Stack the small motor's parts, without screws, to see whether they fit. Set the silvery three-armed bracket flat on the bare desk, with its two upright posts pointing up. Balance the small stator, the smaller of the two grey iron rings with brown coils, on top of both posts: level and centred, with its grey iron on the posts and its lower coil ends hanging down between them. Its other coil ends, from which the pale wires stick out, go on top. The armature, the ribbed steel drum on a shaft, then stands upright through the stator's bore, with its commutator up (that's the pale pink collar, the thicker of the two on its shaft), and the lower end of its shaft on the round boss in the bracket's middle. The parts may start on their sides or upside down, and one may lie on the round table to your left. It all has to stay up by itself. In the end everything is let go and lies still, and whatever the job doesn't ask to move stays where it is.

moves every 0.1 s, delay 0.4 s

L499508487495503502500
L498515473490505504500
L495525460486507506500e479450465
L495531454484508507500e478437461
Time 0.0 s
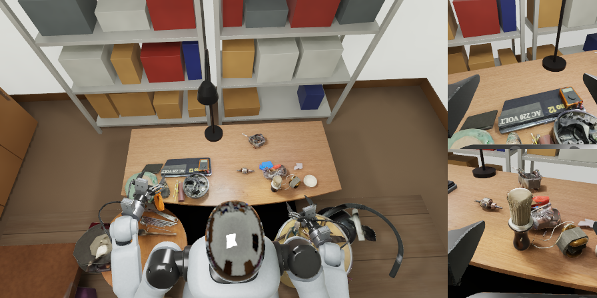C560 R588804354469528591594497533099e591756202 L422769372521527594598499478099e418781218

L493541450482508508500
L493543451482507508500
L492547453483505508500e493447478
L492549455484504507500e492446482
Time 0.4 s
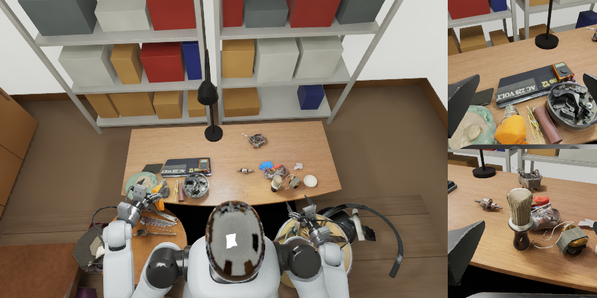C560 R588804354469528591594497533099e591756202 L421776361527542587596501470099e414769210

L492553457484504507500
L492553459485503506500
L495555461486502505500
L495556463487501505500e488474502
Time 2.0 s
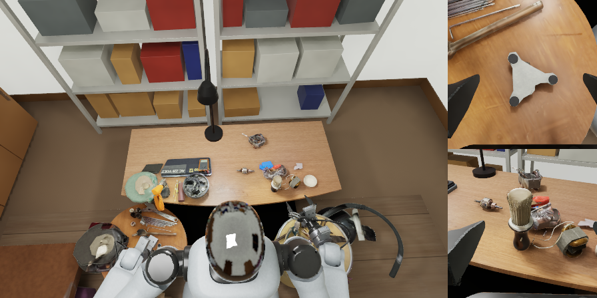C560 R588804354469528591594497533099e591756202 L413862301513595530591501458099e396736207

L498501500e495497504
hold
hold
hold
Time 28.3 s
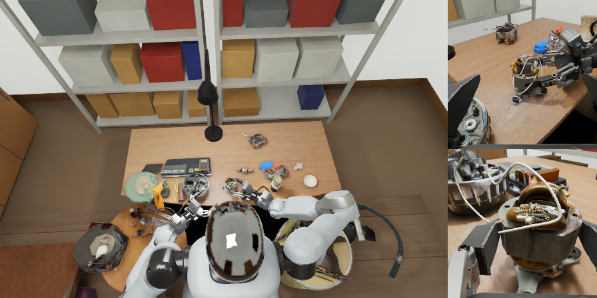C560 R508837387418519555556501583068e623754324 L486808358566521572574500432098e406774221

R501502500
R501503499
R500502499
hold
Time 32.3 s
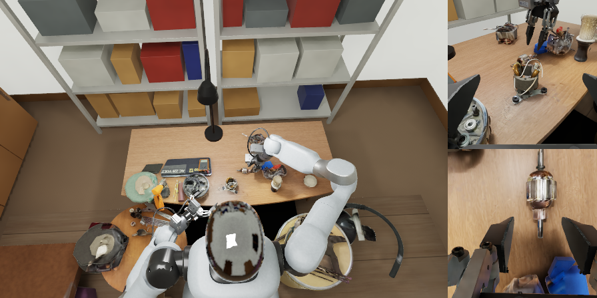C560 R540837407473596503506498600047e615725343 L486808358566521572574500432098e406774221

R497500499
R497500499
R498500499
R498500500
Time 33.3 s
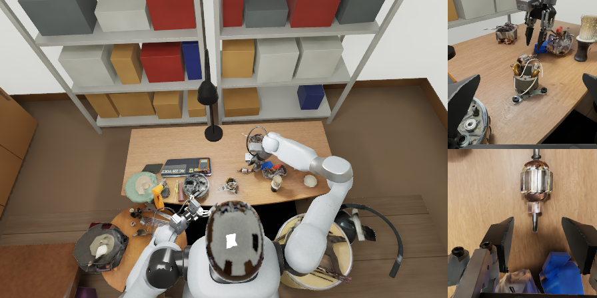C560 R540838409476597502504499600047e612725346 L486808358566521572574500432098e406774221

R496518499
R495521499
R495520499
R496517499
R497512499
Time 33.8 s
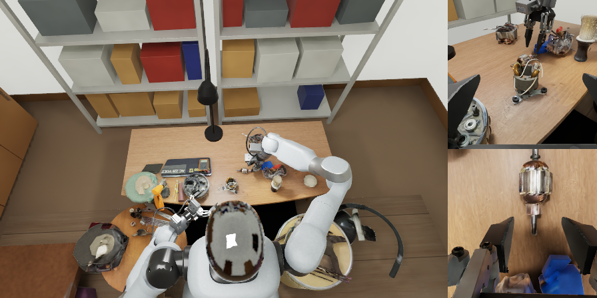C560 R540840409476597502504499600047e611726346 L486808358566521572574500432098e406774221

R498509499
R499505499499500500460
R500503499499500500460
R500501499500500500464
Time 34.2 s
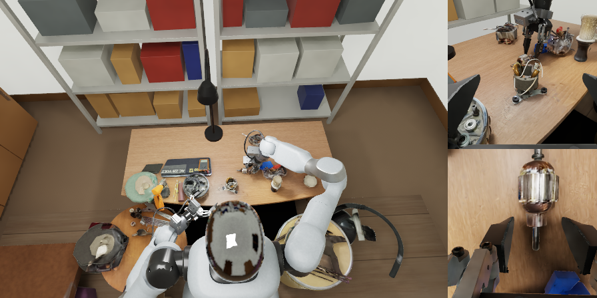C560 R538847409476597502504499600047e608730347 L486808358566521572574500432098e406774221

R500501499500500500481
R500501499500501500481
R500501499499501500481
Re499497501
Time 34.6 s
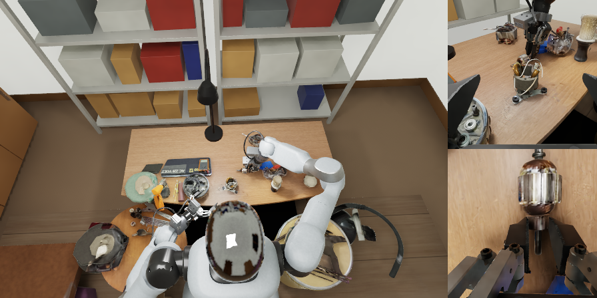C560 R538848409476597502504499600020e607731348 L486808358566521572574500432098e406774221

hold
hold
hold
hold
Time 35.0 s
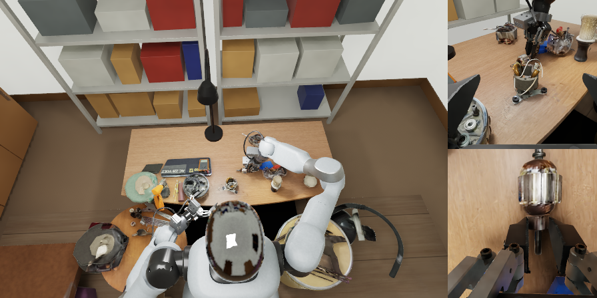C560 R538848409476597501504500600020e607731348 L486808358566521572574500432098e406774221

R500494499
R500488499
R501480501503497500490
R503474505506495499490
R503474504510491498490
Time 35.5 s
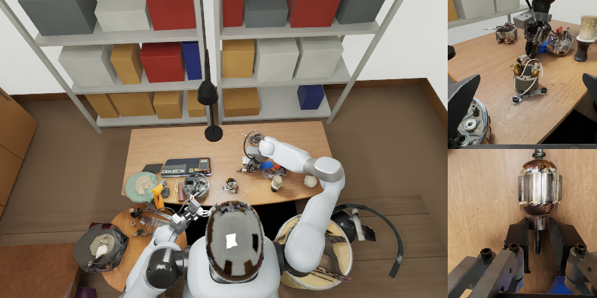C560 R538848409476597501504500600020e607730348 L486808358566521572574500432098e406774221

R501475503513488497490
R501476500515485496490
R500477500516483496490
R499477499517482495490
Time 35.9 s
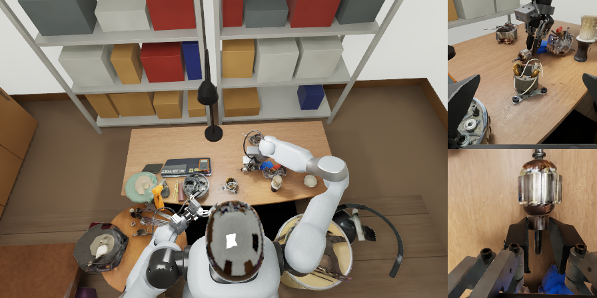C560 R538842409478597505498494600020e610726347 L486808358566521572574500432098e406774221

R500477498517483495490
R497476496517483495490
R497477496517483495490
R496478495517483495490
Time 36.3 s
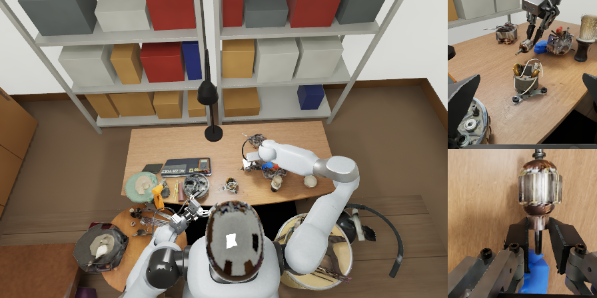C560 R540834410482596522476474593020e615719343 L486808358566521572574500432098e406774221

R497478494517484495490
R496479493517484495490
R494479493517484494490
R494480493517484494490
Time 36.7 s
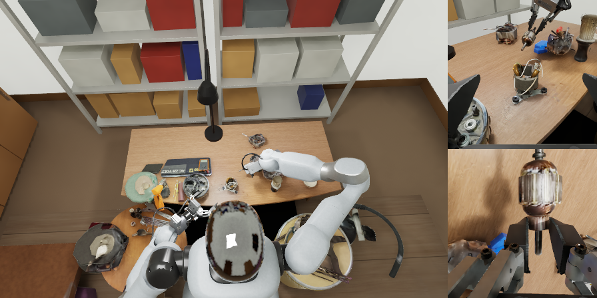C560 R539826409482589541451455575020e620713339 L486808358566521572574500432098e406774221

R492480493517483494490
R493482492517484494490e510500489
R492483491518484494490e511504489
R491486489517485495490
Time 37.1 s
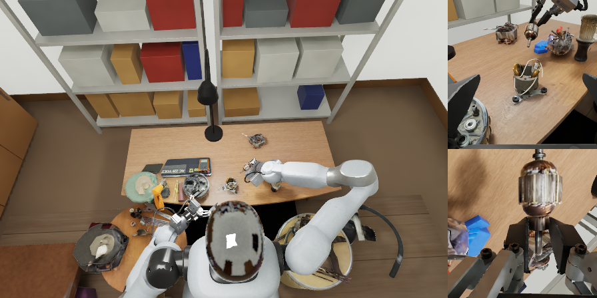C560 R537819407477579557432445548020e624709335 L486808358566521572574500432098e406774221

R489487488516485494490
R488487489517485493490
R486488490517484493490e507511493
R484491488517483493490e510518491
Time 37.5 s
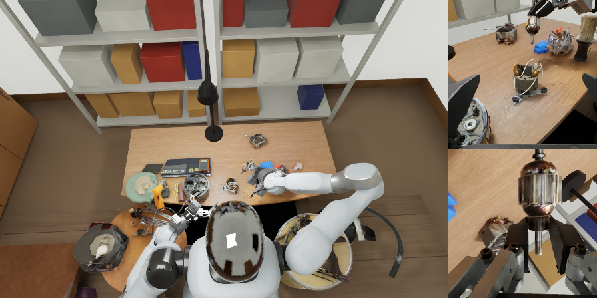C560 R533812404468564569419444515020e627708332 L486808358566521572574500432098e406774221

R488493489516485494490
R485494489517485494490
R484497488517485493490e502515499
R483501488515486493490e504521496
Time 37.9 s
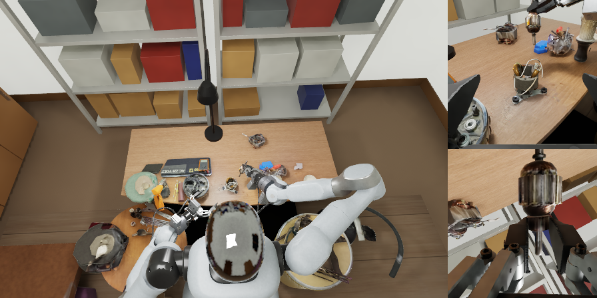C560 R527807399456550575414453480020e627709332 L486808358566521572574500432098e406774221

R486501491515487494490
R486500494514488495490
R485502493512489495490e502517497
R486503493511490495490e506521492
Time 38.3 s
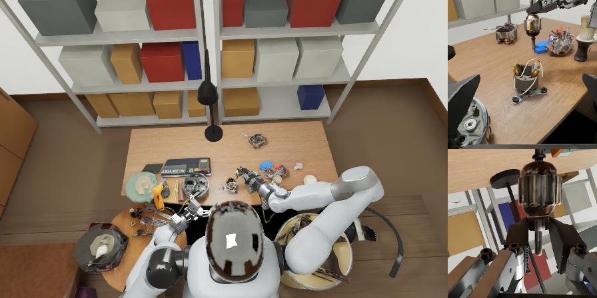C560 R520806393442537573418470451020e628714332 L486808358566521572574500432098e406774221

R490501496510493496490
R493500500508495497490
R492501499507495498490e504514493
R496500500504497499490e506512491
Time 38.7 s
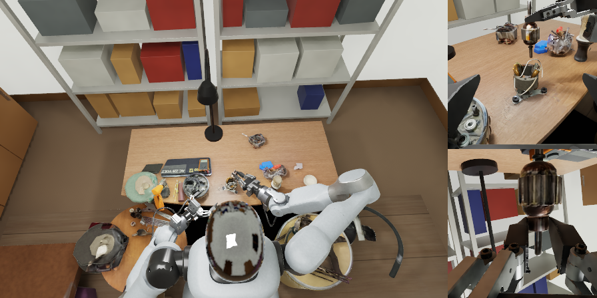C560 R513807388432529567428487432020e628720332 L486808358566521572574500432098e406774221

R502498504
R502494507
R502495506
R502495505
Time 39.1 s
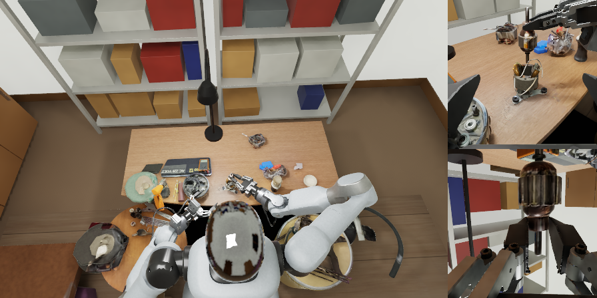C560 R509809385427525563434497425020e628726331 L486808358566521572574500432098e406774221

R502495505
R501496504
R501498503
R501499502
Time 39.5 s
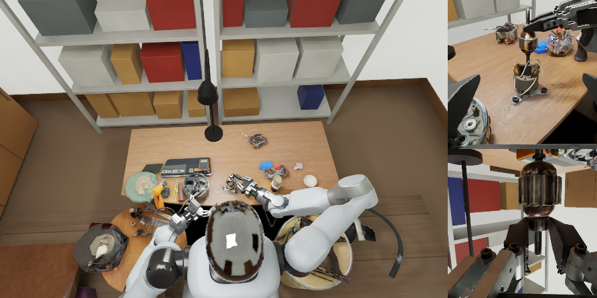C560 R509809385427525563434497425020e629727330 L486808358566521572574500432098e406774221

hold
hold
hold
R500505500
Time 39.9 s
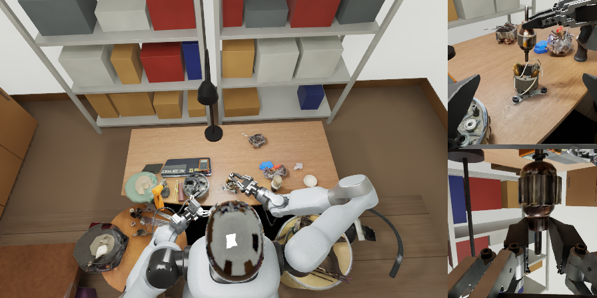C560 R509808386427525564434498425020e629727329 L486808358566521572574500432098e406774221

R500511500
R499518499e500520495
R497521498e501525493
R500523499
R501522500
R497514498e499517494
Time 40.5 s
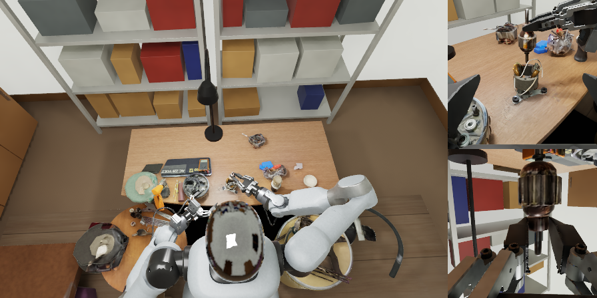C560 R510810387427524564433498425020e629728329 L486808358566521572574500432098e406774221

R496511498e502518491
R499511499
R500511500
R498509499
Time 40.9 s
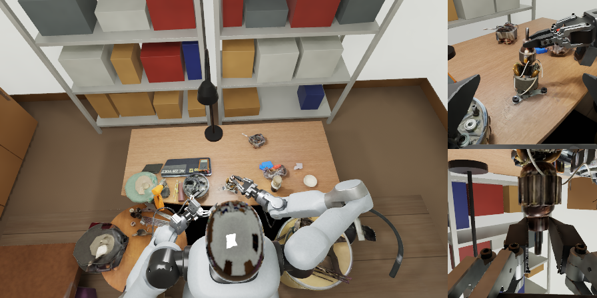C560 R510818387427525564433498425020e628736328 L486808358566521572574500432098e406774221

R495507498e501514492
R496508497e502516489
R499507498
R501507500
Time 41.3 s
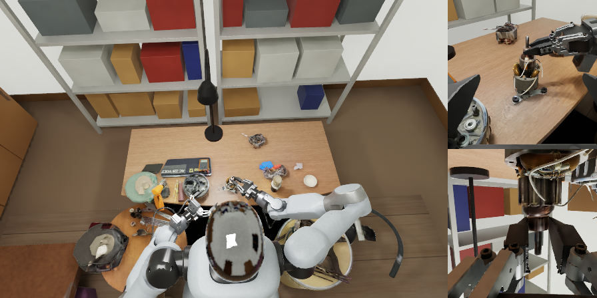C560 R511822387428525565433498426020e629740325 L486808358566521572574500432098e406774221

R499506499
R497504498e501511492
R496503496e502510492
R499503497
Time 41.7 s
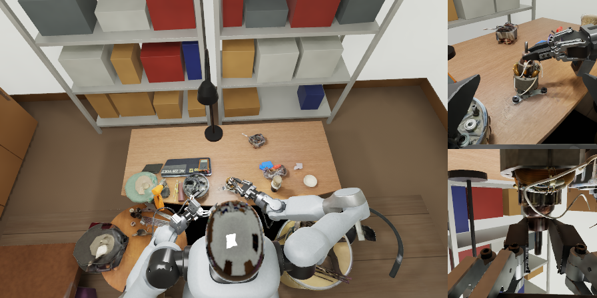C560 R510825387428525564433498426020e629744323 L486808358566521572574500432098e406774221

hold
hold
R499501498
R499501498
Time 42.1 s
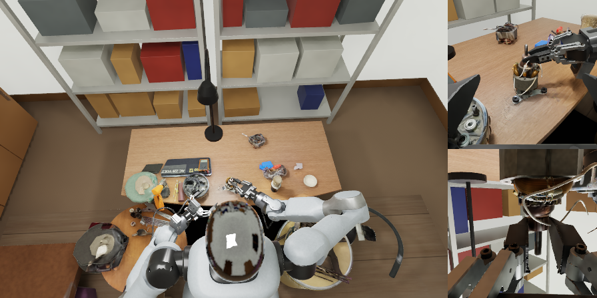C560 R510826387427524564434498425020e629747321 L486808358566521572574500432098e406774221

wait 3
R499500500501500500527
R499500500501500500527
R499500500500500500523
R500501499500500500508
hold
hold
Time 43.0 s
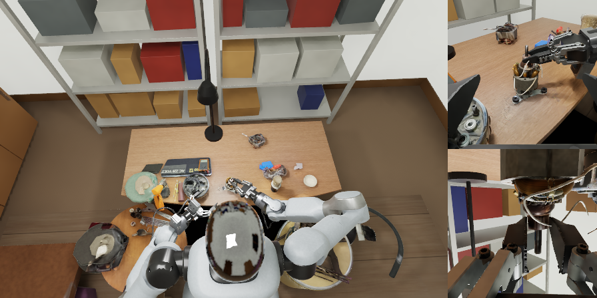C560 R510826387427524564434499425030e629747321 L486808358566521572574500432098e406774221

hold
hold
R505499496
R509498492
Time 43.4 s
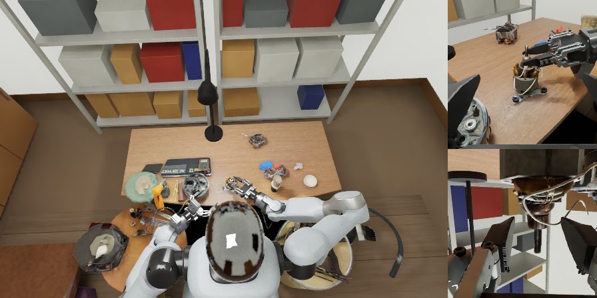C560 R510826387427524564434498425046e629747321 L486808358566521572574500432098e406774221

R516495486
R520493483e518493475
R522489482e521490470
R522485483
R518481486
R515481487
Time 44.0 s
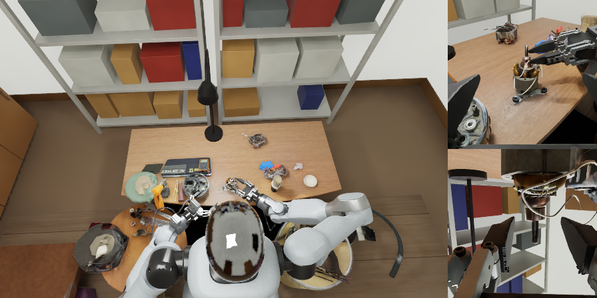C560 R513825383427523564434499425046e632745318 L486808358566521572574500432098e406774221

R508488492
R504496497e505498490
Re502501494
R503500501
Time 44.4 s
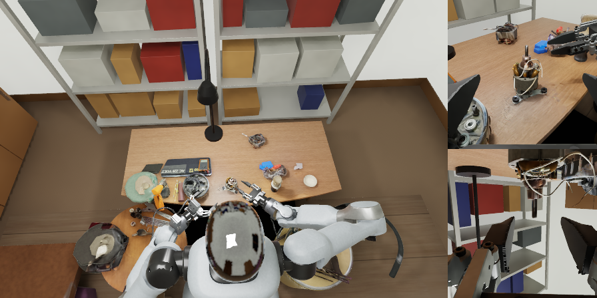C560 R521819377427523564434498425046e639740308 L486808358566521572574500432098e406774221

R502500501
R502500501
R502500500
hold
